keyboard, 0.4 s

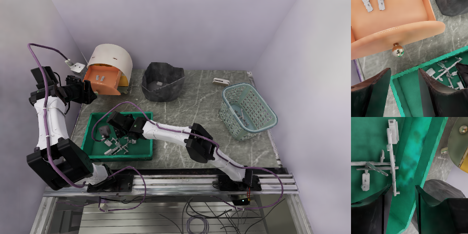R -219 760 418, -48 70 53, -28 -70 66, 37. L -366 609 474, 27 58 77, 95 -1 -33, 45. Camera 852, 3 86 51, 100 -4 0

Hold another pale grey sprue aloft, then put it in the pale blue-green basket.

R> f6 L> r1
